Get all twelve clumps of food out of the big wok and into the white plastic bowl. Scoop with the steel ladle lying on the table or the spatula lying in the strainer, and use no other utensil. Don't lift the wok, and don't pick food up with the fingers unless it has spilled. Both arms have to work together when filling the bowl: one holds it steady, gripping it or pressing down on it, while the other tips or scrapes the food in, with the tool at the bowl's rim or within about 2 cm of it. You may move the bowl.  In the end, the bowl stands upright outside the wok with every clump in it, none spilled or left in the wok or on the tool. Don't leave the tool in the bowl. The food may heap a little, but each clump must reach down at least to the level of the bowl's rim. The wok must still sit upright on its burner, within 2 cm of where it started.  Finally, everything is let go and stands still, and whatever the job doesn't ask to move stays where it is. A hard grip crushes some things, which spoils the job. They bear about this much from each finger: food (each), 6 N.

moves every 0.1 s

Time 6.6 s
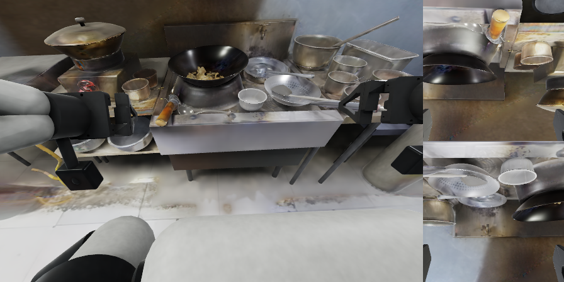C547 R578550317500561579400499500090e615564224 L451551314499563578400501497090e416565221

R500493500e500493500 L500493500e500493500 B500500503
R500485500e500486500 L500486500e500486500
R500482501e499483500 L500483500e501482500
R500486501e497483500 L501486501e503483500
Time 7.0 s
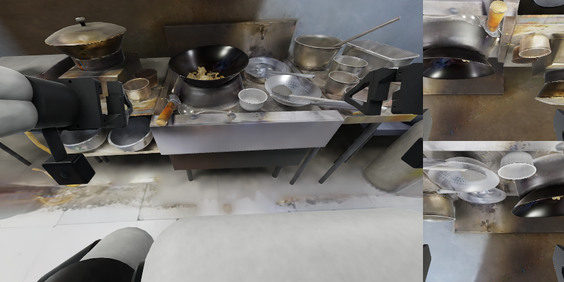C547 R578545316500561579400499500090e616560224 L451545314498562578400500497090e415560221

R500484501e495482498 L501487501e505484500
R500485500e495485497 L501488501e505488500
R501484501e494484496 L500486501e506487499
R500487500e494488496 L500490500e506490498
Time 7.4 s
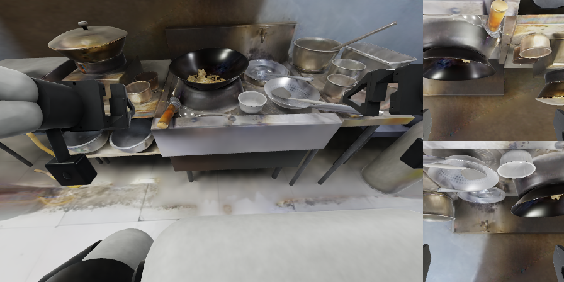C547 R572541318499562579400500499090e612555226 L447542314497563578400500497090e411556221

R501485500e494486497 L499485501e505488500
R500490500e494489495 L500494501e506493500
R500485500e494485496 L500486500e506488500
R500482500e494483497 L499483500e506485499
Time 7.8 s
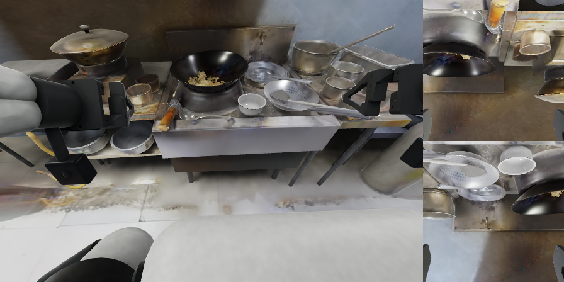C547 R575543320499562579400500499090e615556228 L449543316497563578400501496090e414558223

R500485500e495486498 L500486500e505487499
R501484500e494485497 L500487501e505487500
R501489500e494488495 L500495501e506492500
R500484500e494484496 L500487500e506488499
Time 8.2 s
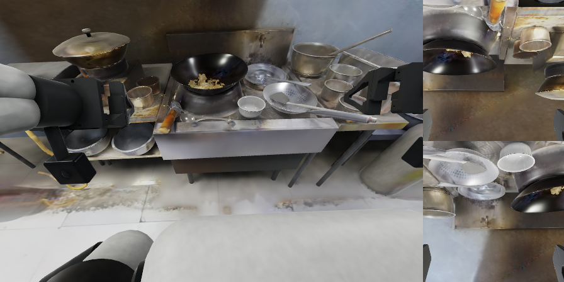C546 R574543318499562578400499499090e614557227 L448544314497563578400501496090e413558221

R500488501e494489497 L499490500e506492499
R499484500e495485498 L500486500e505487499
R500482500e495484498 L500483500e505484500
R500477500e495480499 L500479500e505480500
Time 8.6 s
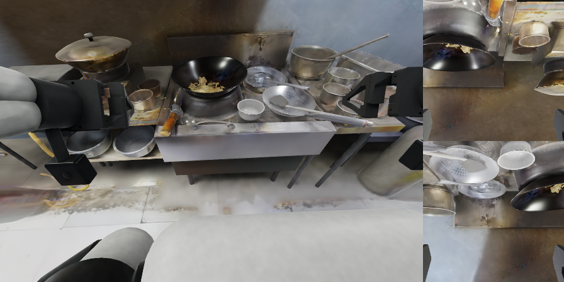C547 R576546320498562578400499498090e616560229 L450545315496562578400501495090e416560222

R501483501e495486498 L500488501e505488500
R500483501e495484498 L500488501e505487500
R501482500e495483498 L500483500e505484499
R499484500e495487498 L500485500e505487499
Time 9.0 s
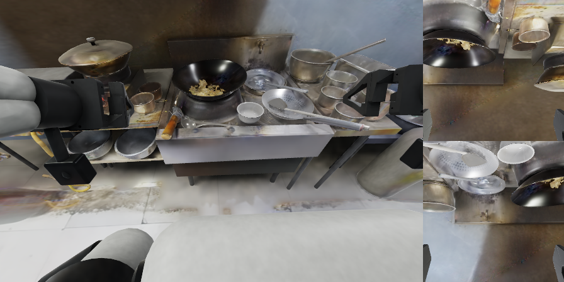C547 R573545318499562579400499499090e612559226 L447544314497562578400500496090e412559221

R501484500e495486497 L500488501e505488500
R500490500e494489496 L500496501e506493500
R500484500e494484496 L500486500e506488500
R500482500e495482497 L499481500e506485499
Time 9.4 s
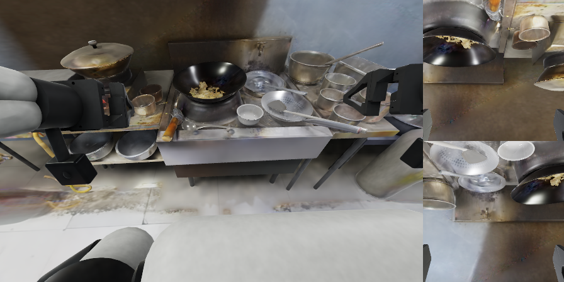C547 R575544317499562579400500499090e615558226 L449544313497563578400501495090e414559220

R500485500e495486498 L500486500e505487499
R501484501e495485497 L499488501e505488500
R500489500e494488496 L500495501e506492499
R500484500e494484496 L500485500e506487499
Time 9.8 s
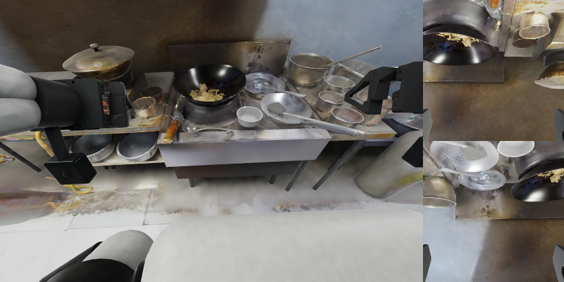C547 R574543318498562579400499498090e614557227 L447544312496563577400501495090e413558219

R500489500e494489496 L500489500e506492499
R500484500e495485498 L500486500e505488500
R500481500e495484498 L500484500e505485499
R499477500e496480499 L500479500e505480499
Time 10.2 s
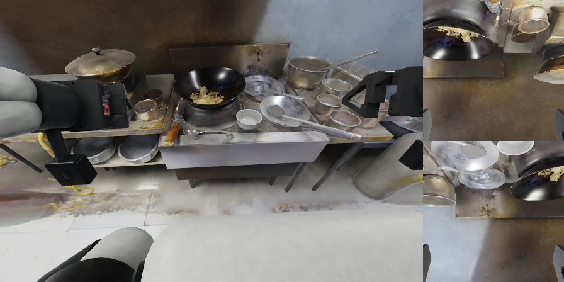C546 R574544319500562578400499500090e613558227 L448543316498562578400501497090e412558224

R500483501e495486498 L500487501e505487500
R501484501e495485497 L501488501e505487500
R500482500e495483497 L500483500e505485500
R501486500e494486496 L499489501e506489499
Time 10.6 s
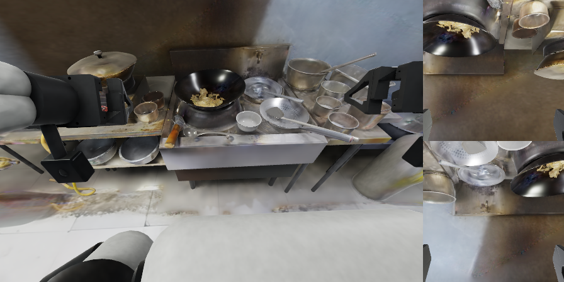C547 R577543317499562578400499499090e616558226 L451543313497562578400501496090e415558221

R501490500e494489495 L499494501e506493499
R500488500e494487495 L500492500e506491499
R500490500e494489495 L500493500e506493499
R500490500e494491496 L500492500e506494500
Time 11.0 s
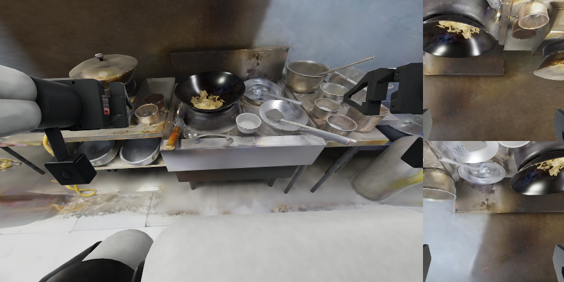C546 R576543319499562579400500499090e615558227 L450544315498563578400501496090e414558222

R500494500e495495497 L500495500e505498500
R500496500e495497497 L499498501e505499500
R500497501e494498497 Le506500499
R500497501e494498497 Le506500499
R500497500e494498496 Le506500500
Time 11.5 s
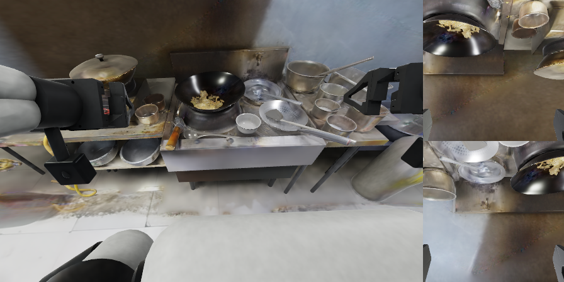C546 R576544319499562579400500499090e615558227 L450544315498563578400501496090e414558222

R500498500e494498496 L499498500e506501500
R500498500e494498496 Le506501500
Re494498497 Le506500499
Re494498497 Le506500500
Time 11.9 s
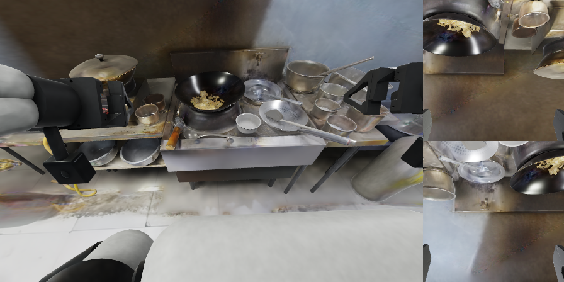C546 R576543319499562579400500499090e615558227 L450544315498563578400501496090e414558222

Re495498497 Le506501500
Re494498497 Le506501500
Re494498497 Le506500500
Re494498497 Le506500499
Re495498497 Le506500499
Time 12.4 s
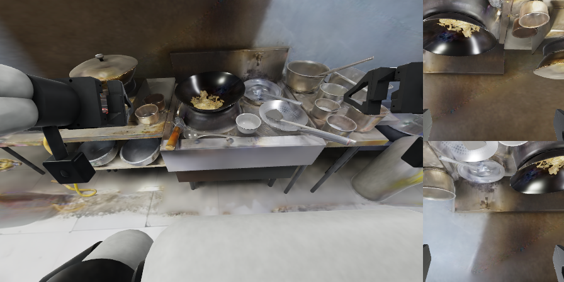C546 R576543319499562579400499499090e615558227 L450544315498563578400502496090e414558222

B505499502
B509497505
B514496507
B517495509
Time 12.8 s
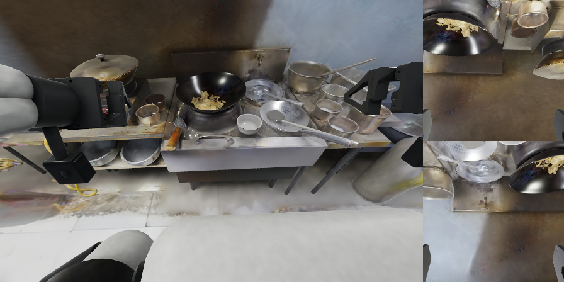C548 R575543319499562579400499499090e614558227 L449544315498563578400501496090e413558223

B519495509
B519495509
B519495509
B519495509
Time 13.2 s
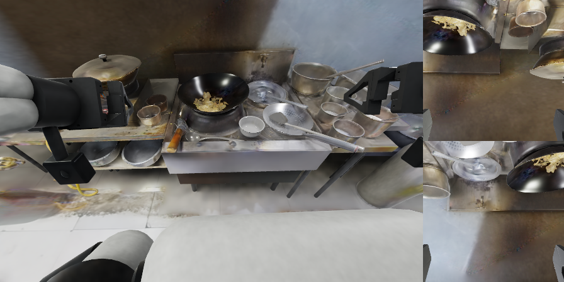C547 R574545319499562579400499499090e614560227 L448546315498563578400501496090e413560222

B518495509
B518495509
B518494509
B518494509
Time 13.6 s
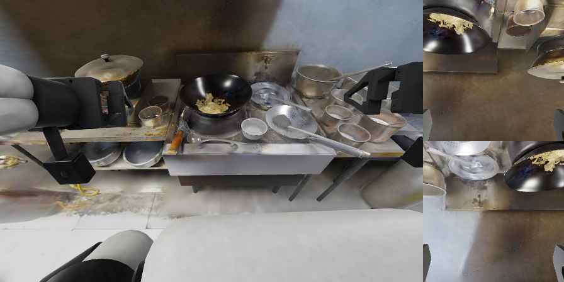C546 R576543319499562579400499499090e616558227 L450544315498563578400501496090e415558221

B519494509
B519495509
B519495509
B518495509
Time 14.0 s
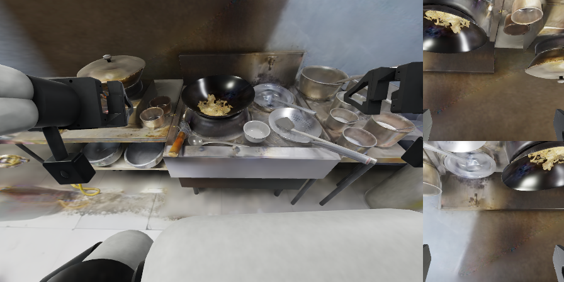C547 R573543320498562579400499498090e614557229 L447543314497563578400501495090e413558221

B518495509
B518494509
B518494509
B519494509
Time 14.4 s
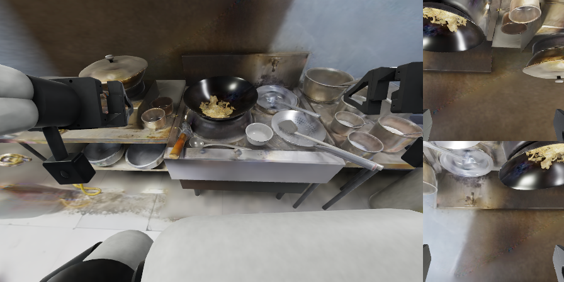C547 R577542320498562579400499498090e618556229 L451542315497563578400501495090e417557221

B519495509
B519495509
B518495509
B518495509
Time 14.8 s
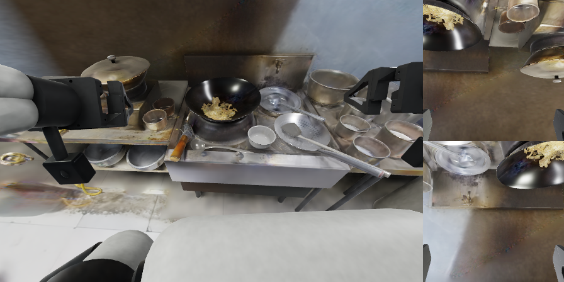C548 R574546317499562579400499499090e614560225 L447546312497563578400501496090e413561219

B518494509
B518494509
B519494510
B519495509
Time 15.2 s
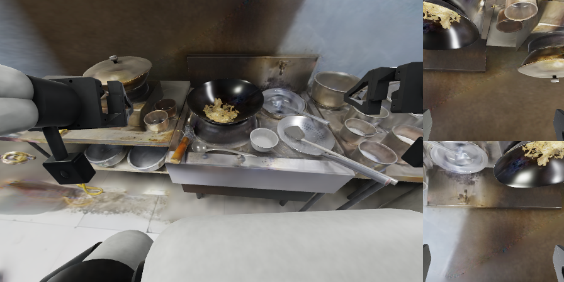C547 R573548320499562579400499499090e613562229 L447548316497563578400501496090e412563223

B519495509
B518495509
B518495509
B518494509
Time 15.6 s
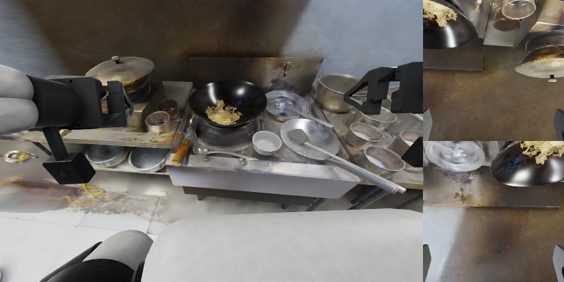C547 R576545319499562579400499500090e616559227 L450546316498563578400501497090e415560223

B518494509
B519494509
B519495509
B519495510
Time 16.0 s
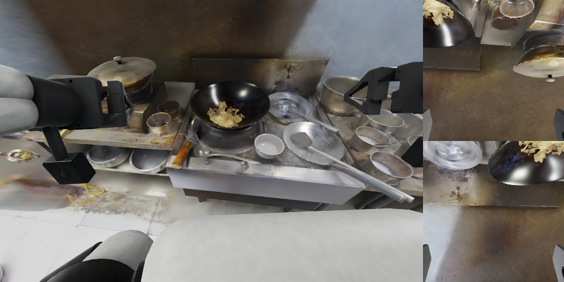C546 R573546319498562579400499497090e614560228 L447546314497563578400501495090e413561220

B518495510
B518494509
B518494509
B518494509
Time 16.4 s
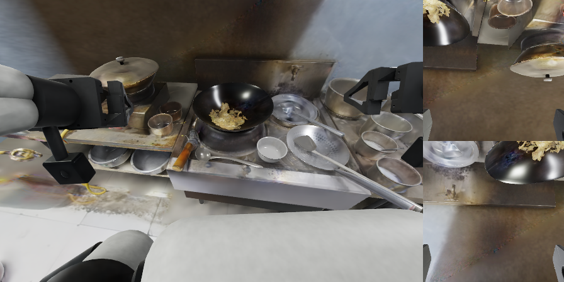C547 R576544319498562579400499498090e617558228 L450545313497563578400501495090e416559220

B518495509
B518495509
B518495509
B519494509
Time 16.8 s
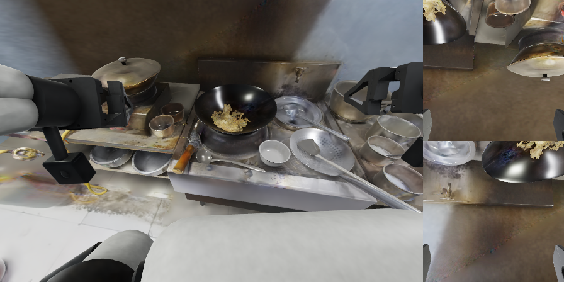C547 R579545320499562579400499499090e620559229 L453545316497563578400501496090e419560223

B519494509
B519494509
B519494509
B518495509
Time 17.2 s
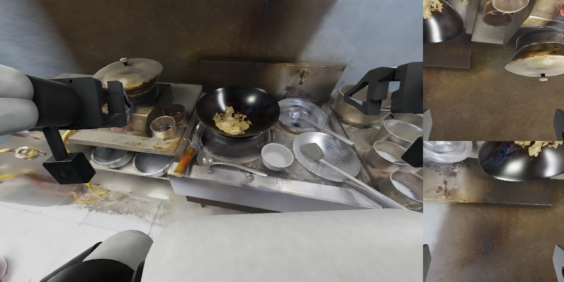C548 R576549318499562579400499499090e616563227 L450549315498563578400501497090e415564222

B518495509
B518495509
B518495509
B518494509
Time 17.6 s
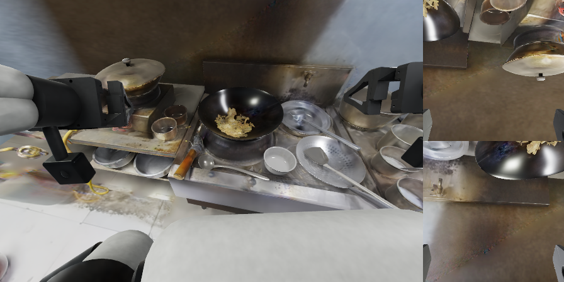C547 R576540317498562579400499498090e617554226 L450540312497563578400501495090e416555219

B518494509
B518494509
B518495509
B519495509
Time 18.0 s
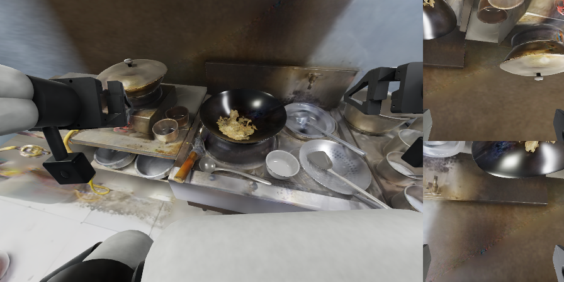C547 R575544318499562579400499499090e615558226 L449544314498563578400501496090e414559221

B519495509
B519495509
B519495509
B518495509
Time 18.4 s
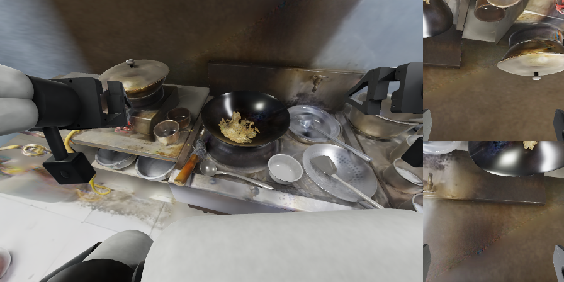C547 R575546316500562579400499500090e614560224 L449546314499563578400501497090e413561221

B518495509
B518495509
B518495509
B519495509
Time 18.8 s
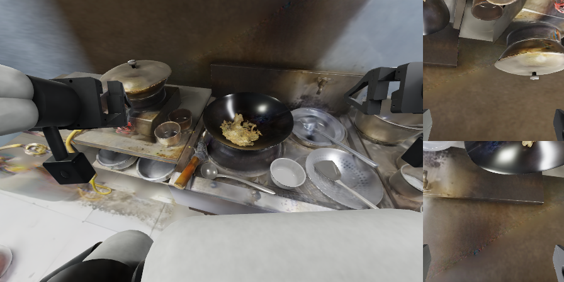C547 R575543317499562579400499499090e614558225 L448544313498563578400501496090e413558220

B519495509
B519496509
B519496509
B519496509
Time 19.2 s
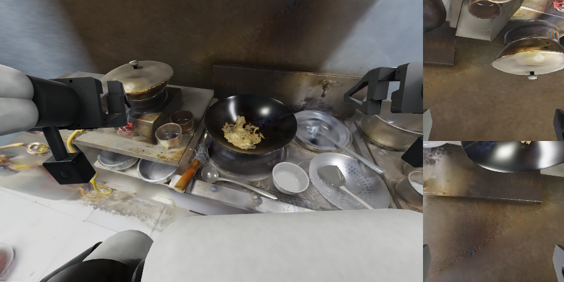C547 R574549319498562579400499498090e615564228 L448550313497563578400501495090e414564220

B519496509
B519496510
B518496510
B518496509
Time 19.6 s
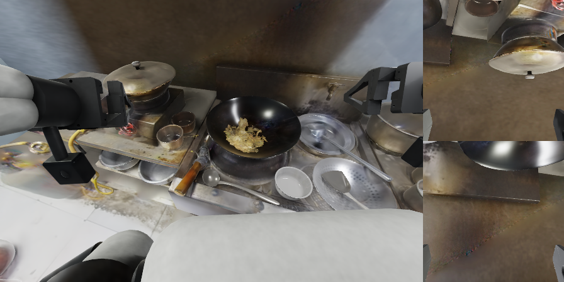C546 R577543319498562579400499499090e617558227 L451544314497563578400501496090e416558221

B518496509
B519496509
B519496509
B519496509
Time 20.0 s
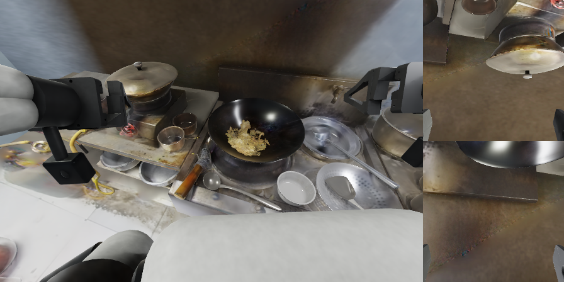C546 R573541318499562579400499499090e613555226 L447541313498563578400501496090e412556220

B519496509
B519496509
B519496509
B519496509
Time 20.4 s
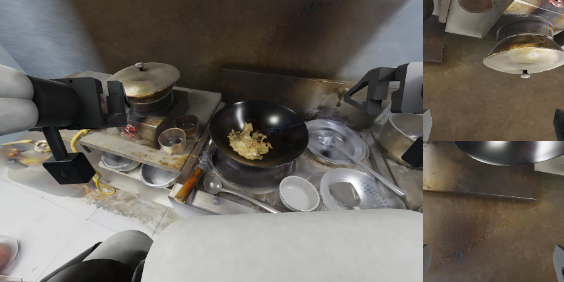C547 R573546318499562579400499499090e612560226 L447546314498563578400501496090e411561222

B519496509
B518496509
B518496509
B518496509
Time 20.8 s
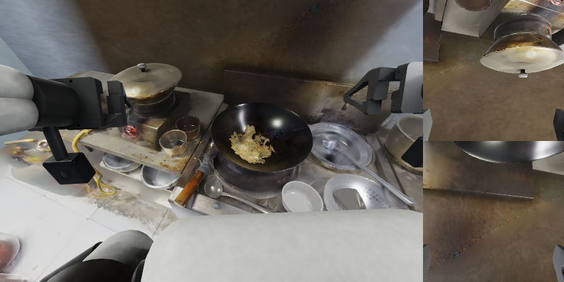C547 R573544319498562579400499498090e614558228 L447544313497563578400501495090e413558220

B519496509
B519495509
B519495509
B519495509
